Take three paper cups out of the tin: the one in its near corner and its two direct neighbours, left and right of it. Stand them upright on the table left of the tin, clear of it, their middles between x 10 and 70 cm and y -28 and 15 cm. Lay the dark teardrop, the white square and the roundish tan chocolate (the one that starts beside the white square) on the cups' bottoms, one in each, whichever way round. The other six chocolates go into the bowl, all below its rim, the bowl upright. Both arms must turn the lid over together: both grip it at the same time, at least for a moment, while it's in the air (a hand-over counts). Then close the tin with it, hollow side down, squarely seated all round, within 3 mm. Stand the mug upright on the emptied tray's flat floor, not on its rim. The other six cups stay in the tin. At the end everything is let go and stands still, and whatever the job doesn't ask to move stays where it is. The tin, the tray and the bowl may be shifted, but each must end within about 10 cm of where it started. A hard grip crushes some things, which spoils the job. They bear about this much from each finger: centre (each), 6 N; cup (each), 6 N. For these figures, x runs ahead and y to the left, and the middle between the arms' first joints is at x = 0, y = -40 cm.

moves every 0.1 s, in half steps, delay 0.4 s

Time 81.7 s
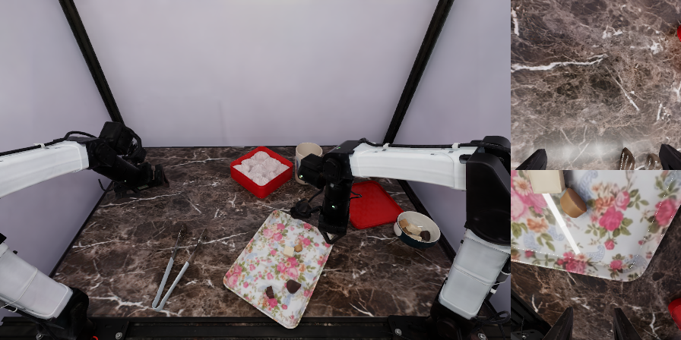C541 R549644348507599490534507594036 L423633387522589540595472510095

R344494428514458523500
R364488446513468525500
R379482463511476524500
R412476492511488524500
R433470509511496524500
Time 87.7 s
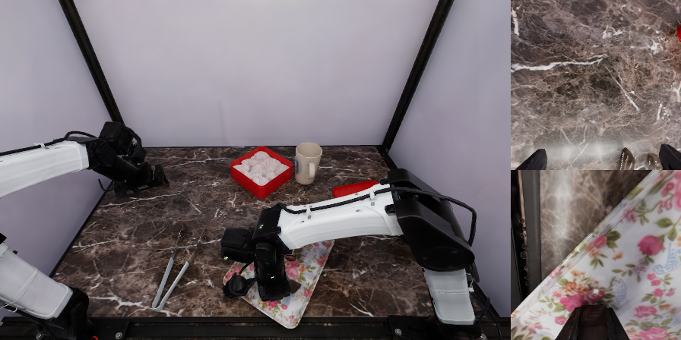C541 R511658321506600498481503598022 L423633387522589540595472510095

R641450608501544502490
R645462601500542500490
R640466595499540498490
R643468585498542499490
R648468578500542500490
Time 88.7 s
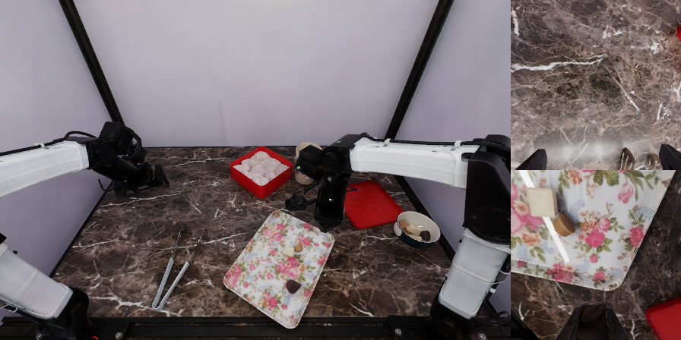C541 R554640360501600497538502592022 L423633387522589540595472510095

R675486474487550488490
R674488463487550488490
R673488461489550488490
R652500467493546489490
R630512471495538490490
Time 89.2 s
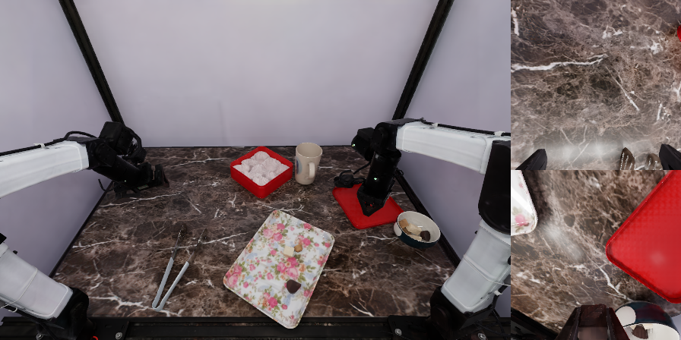C541 R588638367503600491571504571022 L423633387522589540595472510095

R580542470498520493490
R546570474502508494490
R515580465497498497490
R507570464496498499490
R506540481
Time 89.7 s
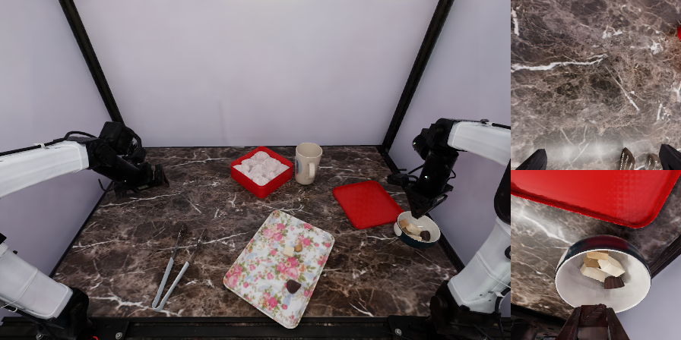C541 R617638363504599486590503544022 L423633387522589540595472510095

R507520492
R506506500
R505502497
R504502493
R502500492
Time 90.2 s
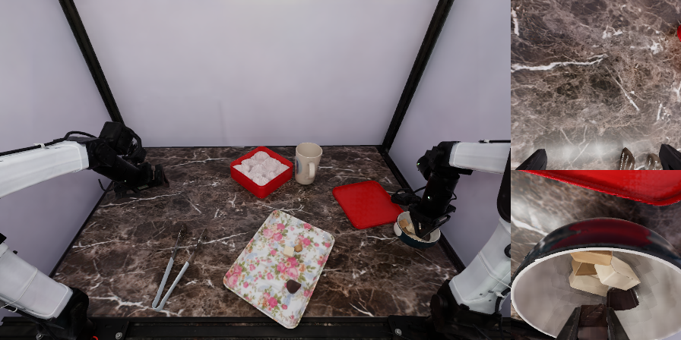C541 R619651357504598481590505542022 L423633387522589540595472510095

R502498492
R501496496
R501494498
R500494500
R500496500
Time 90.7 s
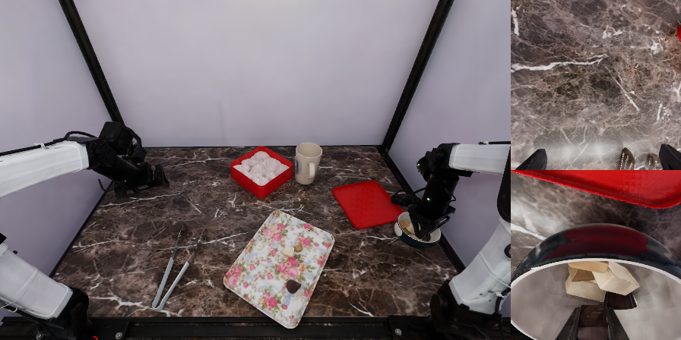C541 R620652356504598482590504543022 L423633387522589540595472510095

hold
hold
hold
R498500499499500502514
R498500499499500502509
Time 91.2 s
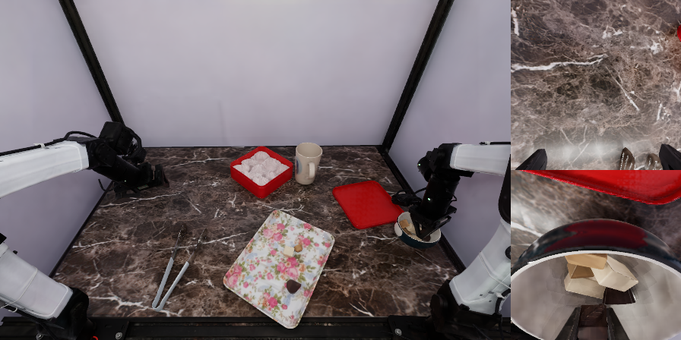C541 R620651356505598482590503543022 L423633387522589540595472510095

R498500499499500502507
hold
hold
hold
hold
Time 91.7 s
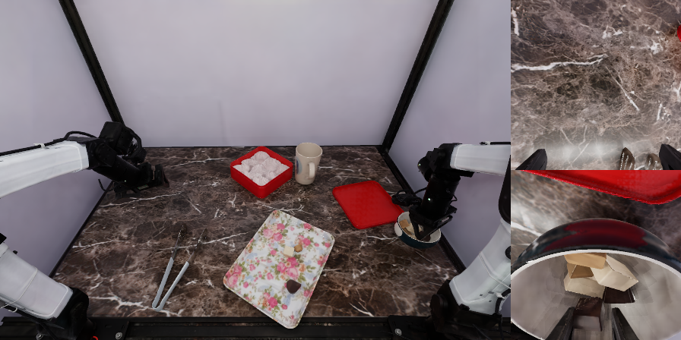C541 R620651356505598482590503543032 L423633387522589540595472510095

R496482493496500501500 L524496511508514507491
R494462486491500501500 L547492523515526511491
R495438490493500502500 L595488537526548518478
R496416505 L633486551532564524483
R501418519507500498500 L660482563539576529470
R501430523509500497500 L672478567544582528480
R498456514 L671478569544578526470
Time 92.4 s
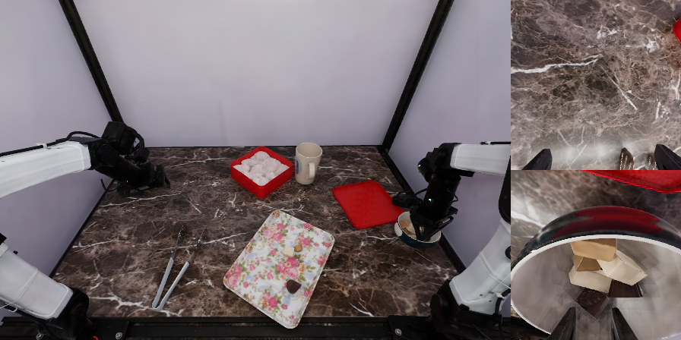C541 R620649354504597478590506543032 L428633388523588541597475501081

R497474510 L674480568543574524482
R498484508 L676484566537554509489
R500486508 L677488564530536497500
R499486510 L676494560524524491500
R501488511 L677496558521520487500
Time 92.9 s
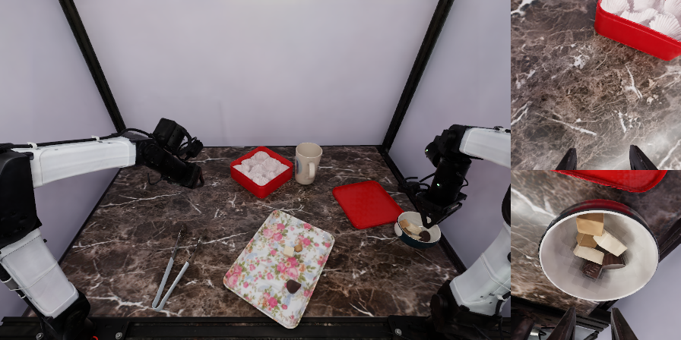C541 R620639356505598481590504543032 L458633396531585543589491455040

R500492508 L670498554521518487500
R498496506 L659502548519518487500
L626500538516514488500
L601496533514510490500
L561490521511506493500
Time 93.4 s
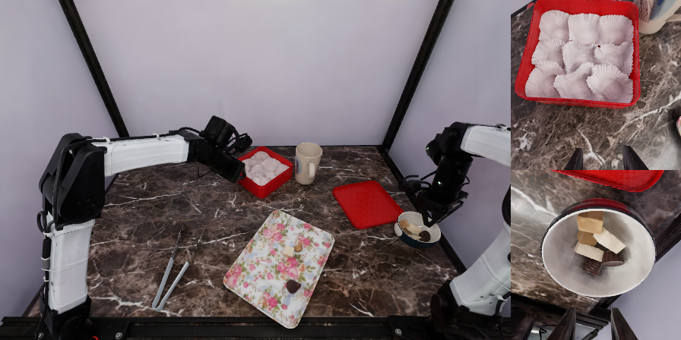C541 R620637357505598482590503543032 L492635406542578546575499434035

L536484513508504494500
L518488503505502497500
L515488500505502497500
L515490500
L515490500
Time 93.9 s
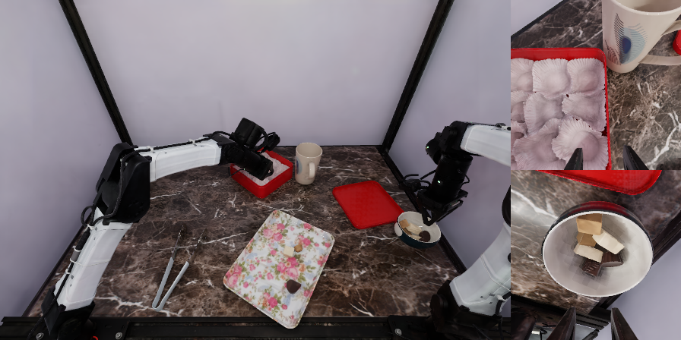C541 R620637357505598482590503543032 L512637413550573547570499428035

L514490502
L511490503
L507496504
L501502502
L499506502
L498504501
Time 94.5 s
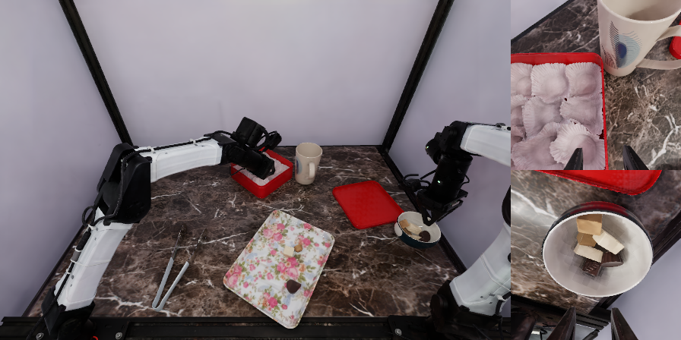C541 R620637357505598482590503543032 L513636413551572548569499428035

L498506499
L498506499
L498506499
L498506499
L498504499
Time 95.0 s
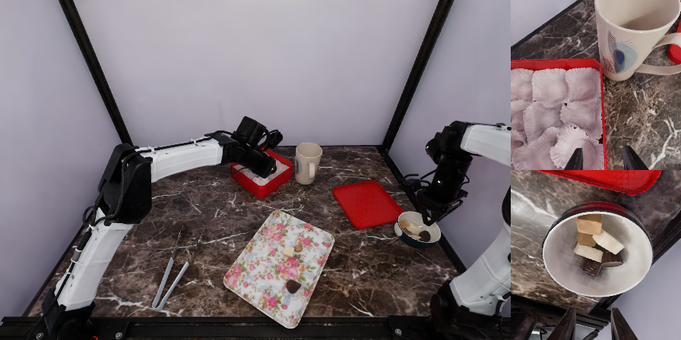C541 R620637357505598482590503543032 L514635413551571549569500428035

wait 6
L506524502499502502500
L515546505
L517568505496502505500
L516578503494502506500
L514564502494502506500
L513542504497502503500
L515508507
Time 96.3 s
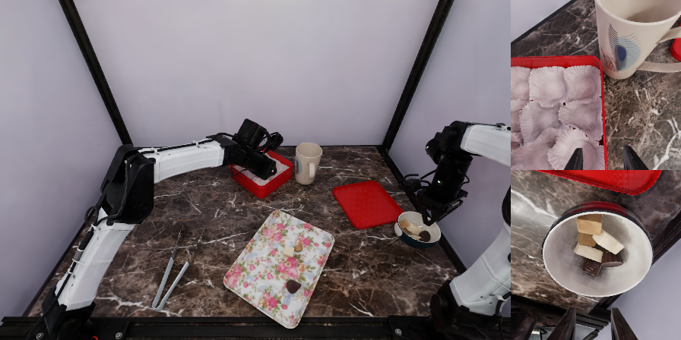C541 R620637357505598482590503543032 L515641414550572548569500428035

L511490503
L510484501
L508484500
L508484500
L508484500
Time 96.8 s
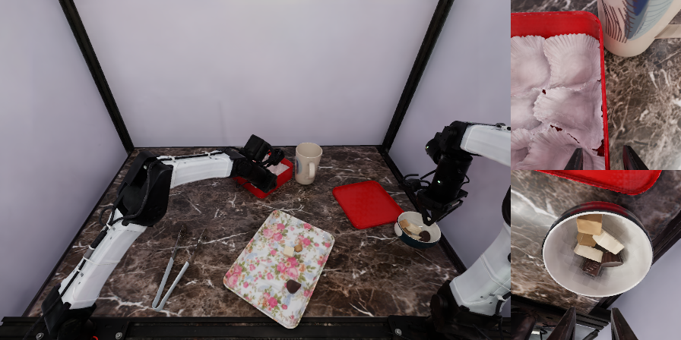C541 R620637357505598482590503543032 L515654414547577544569500427035

L508486500
L505492497
hold
hold
L496502499
hold
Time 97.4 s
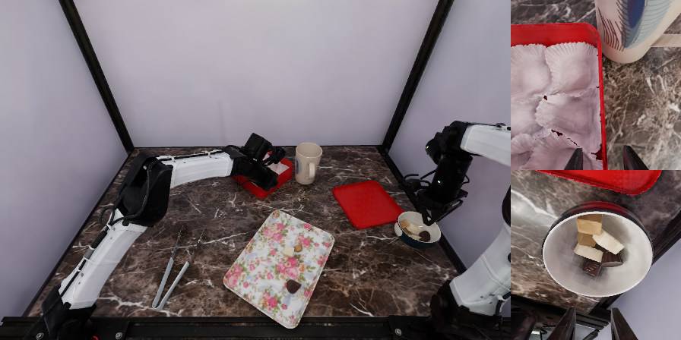C541 R620637357505598482590503543032 L517652414548576545568500427035

hold
L498502499499500502465
L498502499499500502465
L498500499500500500482
hold
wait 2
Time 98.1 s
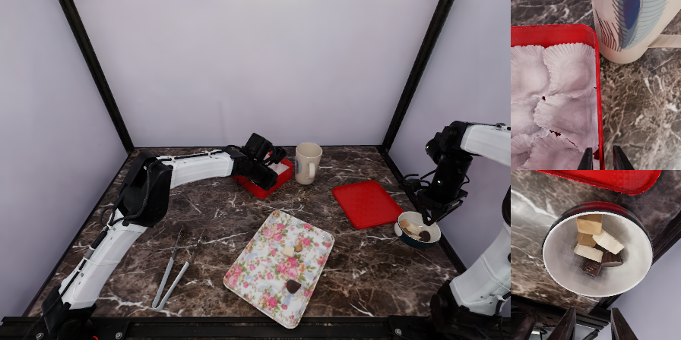C541 R620637357505598482590503543032 L517652414548576544568500427003

L488494492502496499497
L476488482506494495497
L460490467504492495497
L446492456501488498497
L444492456501488498497
L446492456502486499497
L445492454502486499497
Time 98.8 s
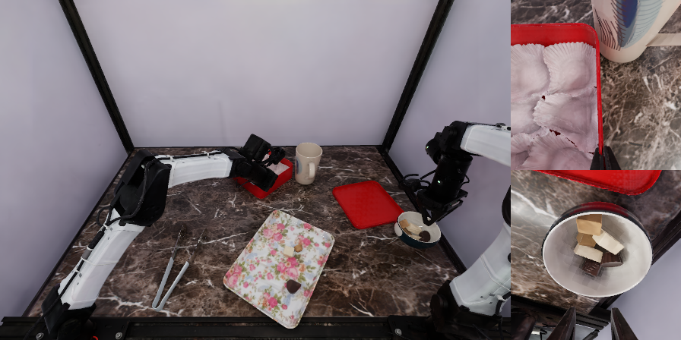C541 R620637357505598482590503543032 L515651411549575545568500427003

L445494454502486501497
L446496452499488502497
L446498452499490504497
L460498465499492504497
L473498479501492502497
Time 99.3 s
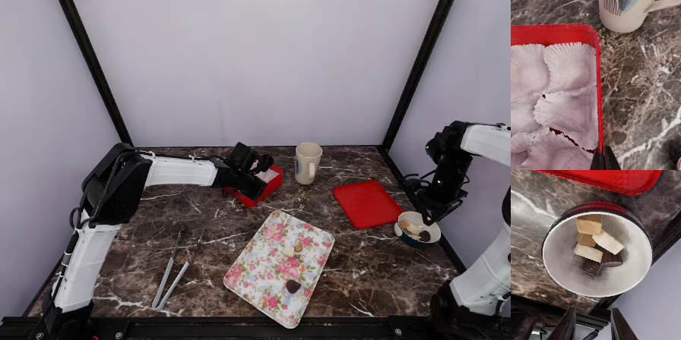C541 R620637357505598482590503543032 L504652402546575547572499430003

L486498492501494502497
L487496494501494502497
L487496494499494502497
L487498494
L487498494
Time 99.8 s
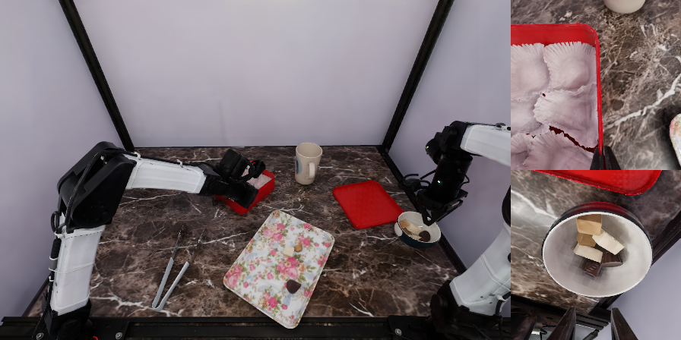C541 R620637357505598482590503543032 L499652396545576548573499432003

L491498495
L494498498
L496498501
L496498501
L496498501
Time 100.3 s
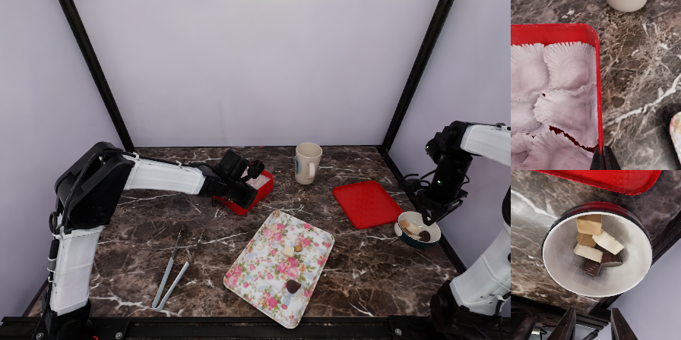C541 R620637357505598482590503543032 L498651396544576549575499433003

hold
hold
hold
hold
hold
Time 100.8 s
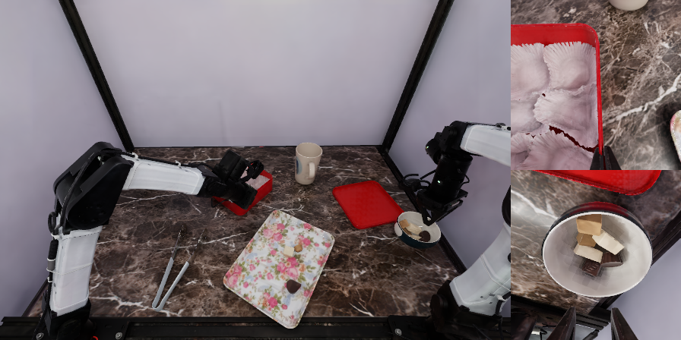C541 R620637357505598482590503543032 L498651395543576549575500434003

L499500502500500500523
L499500502500500500523
L501498502501500498519
L508494502
L508494502
L508494502
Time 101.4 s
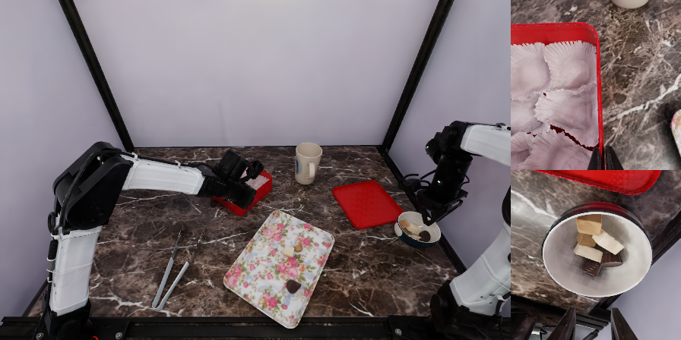C541 R620637357505598482590503543032 L497652395541577549576501434024

L497476495501502498500
L488456484498502499500
L477438472495502503500
L468430461492502506500
L441450461476496518496
L416474466460490530500
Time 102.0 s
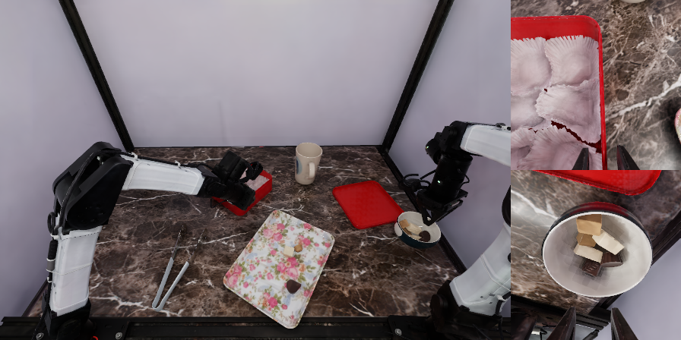C541 R620637357505598482590503543032 L496651395541577549576501434025

L394490503441476543485
L378494538429464549488
L405502573442464539489
L429530575453470530500
L454554521461484524500
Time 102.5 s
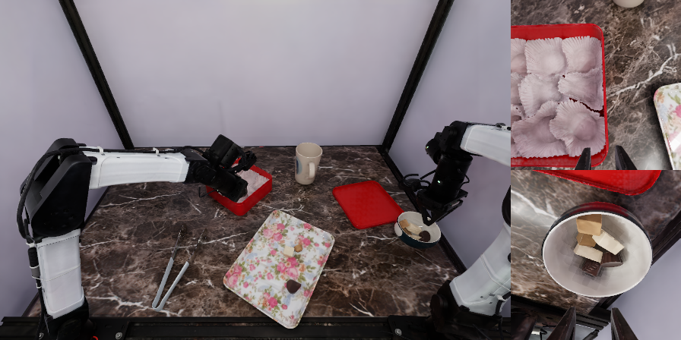C541 R620637357505598482590503543032 L488636391534584542577501436017

L476548489470492516500
L487538469476498511500
L495528475483498507500
L502522486488500505500
L505524491491500503500
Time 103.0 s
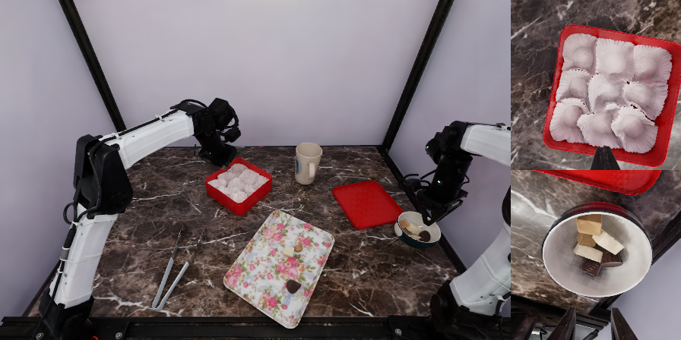C541 R620637357505598482590503543032 L477631410517593533587501452002

L506522494491500501500
L504522493493500502500
L504512493
L505502497
L504496499
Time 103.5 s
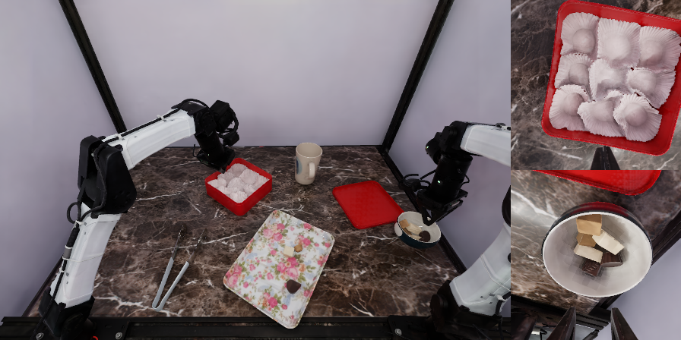C541 R620637357505598482590503543032 L475633407513595527588502452002

L504496501
L501496502
L501496502
L501496502
L501496502
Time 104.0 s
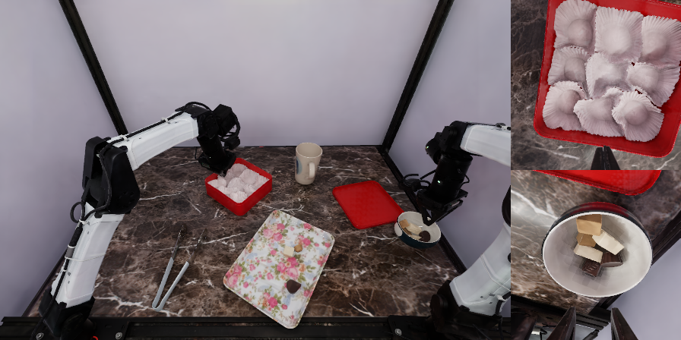C541 R620637357505598482590503543032 L475636406512596524588501452002

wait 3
L497522495493500504500
L495546490483502509500
L496570493477502514500
L494592492472502517500
L492596491474502515500
L492584493479502513500
L491568495485502508500
L494556498488502505500
L492554498490502505500
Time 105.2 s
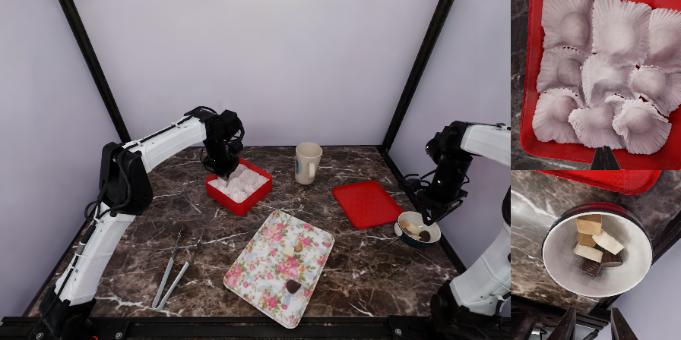C541 R620637357505598482590503543032 L477646408508598517588501452002

L492556498490502505500
L490544499492502506500
L492530500495502503500
L493514502
L493506502
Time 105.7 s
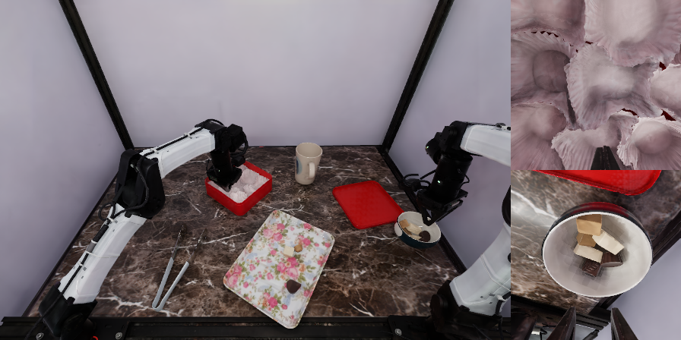C541 R620637357505598482590503543032 L477656407504599510588501452002

L492508500
L490508499
L490508499
L492508498
L493506496
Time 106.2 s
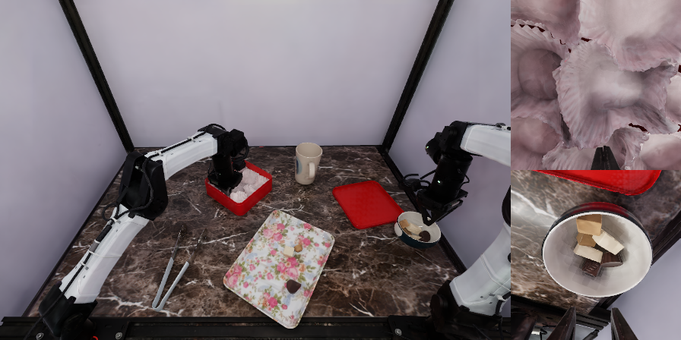C541 R620637357505598482590503543032 L477659407503600508587501452002

L495504496
L495502496
L496500499
hold
hold
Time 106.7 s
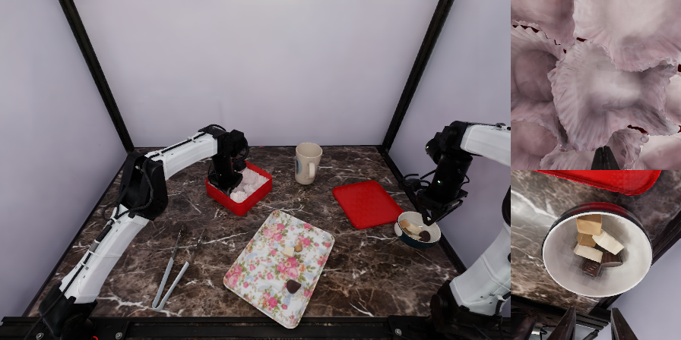C541 R620637357505598482590503543032 L477660406503600508587501450002

L498496501
hold
L498496501
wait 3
L501496502
L501496502
hold
hold
L502496501
L496498507
L492498512
L487498517
L483502516
L480514511
L479520506497502503500
L487520502
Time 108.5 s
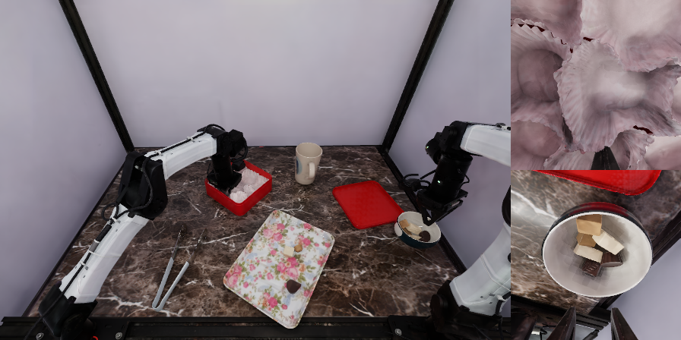C541 R620637357505598482590503543032 L476659408504600509587501451002

L494520498
L497520495
L498520493
L498520493
L498520493
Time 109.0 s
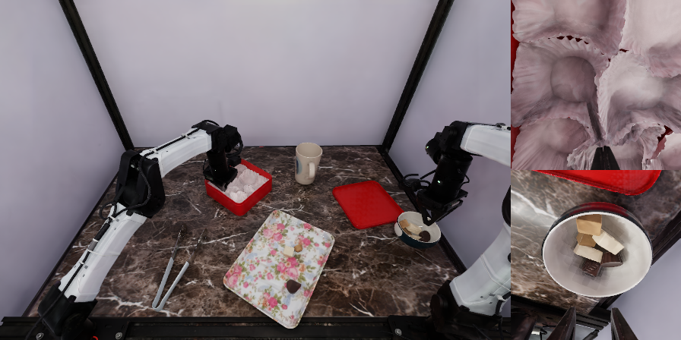C541 R620637357505598482590503543031 L472658411504599510588501452002

L498520493
L500518494
L501514496
L502508499
L502508501
L500506500
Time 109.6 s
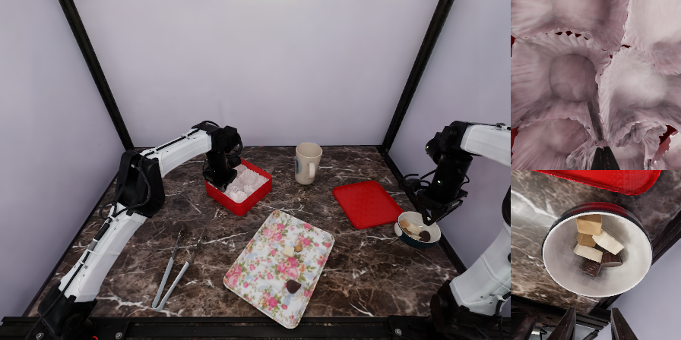C541 R620637357505598482590503543031 L472659410503600508587501451002

L500506500
hold
hold
hold
L507490490
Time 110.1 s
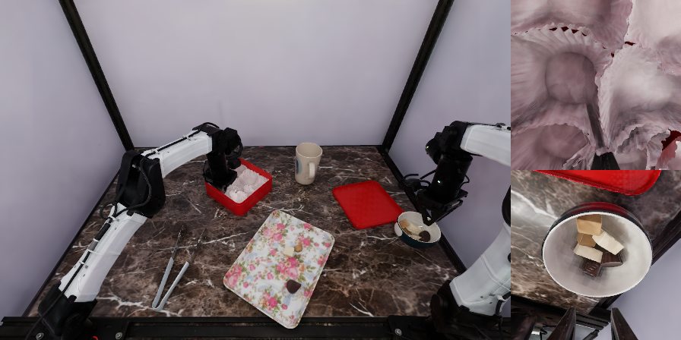C541 R620637357505598482590503543031 L472660410503600508587501451002

L514480481498498499500
L514458481502498499500
L514432481506498495500
L513412483510498495500
L513394485511498493500
L512398489513498491500
L511412493511498491500
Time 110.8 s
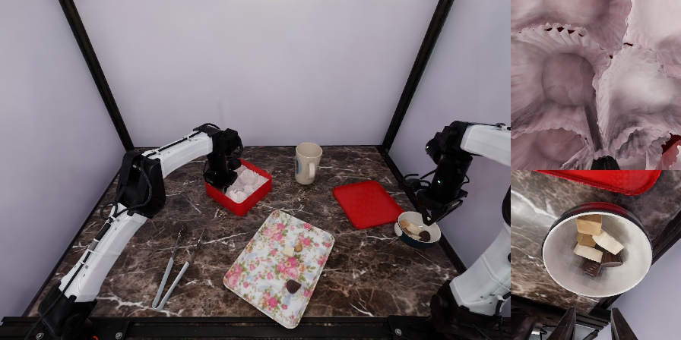C541 R620637357505598482590503543031 L472661409503600508587501451002

L517434491509498492500
L522452482506496495500
L528464475503496497506
L535468475503498497506
L533474473502498499513
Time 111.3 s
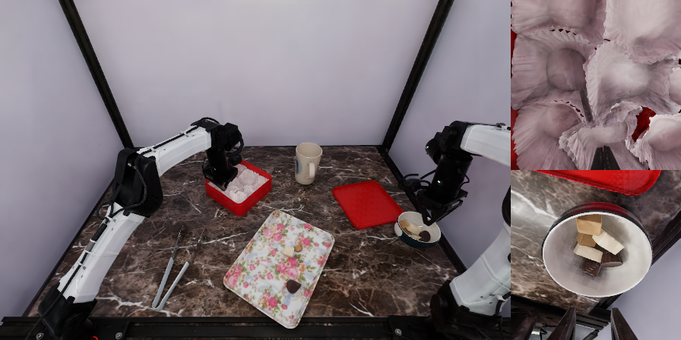C541 R620637357505598482590503543031 L473654408504599510587501451002

L530476476502498499510
L522476484502498499506
L514476490
L506476495
L505476497
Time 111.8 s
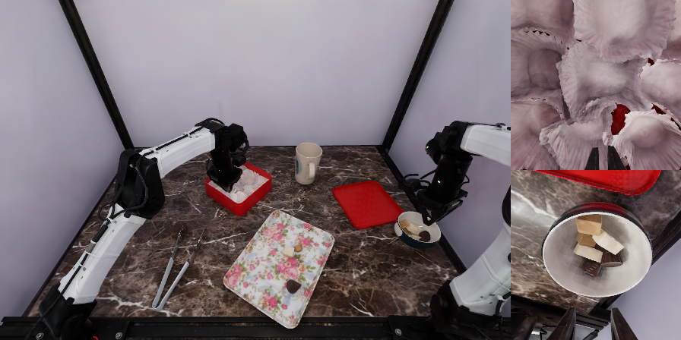C541 R620637357505598482590503543031 L478653405505599510587500450015

L505476497
L504476499
L506478500
L504480501
L502486501
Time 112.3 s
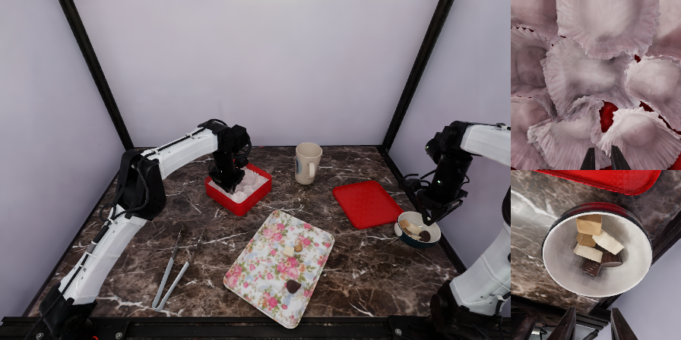C541 R620637357505598482590503543031 L479653404505599509587500450015

L499490502
L499490502
L499490502
L499490502
L499490502
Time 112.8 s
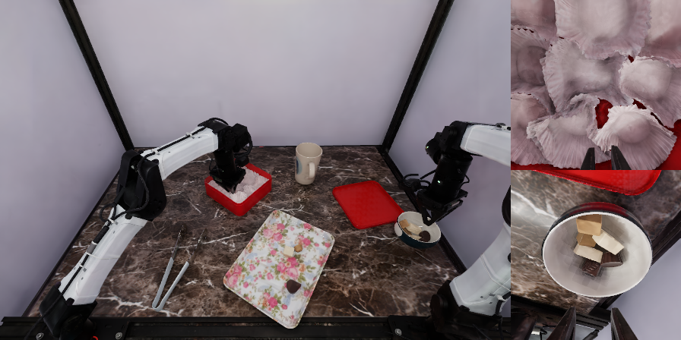C541 R620637357505598482590503543031 L480652403505599510587500451015

L499490502
L500494500
hold
hold
L498504499
L499504498
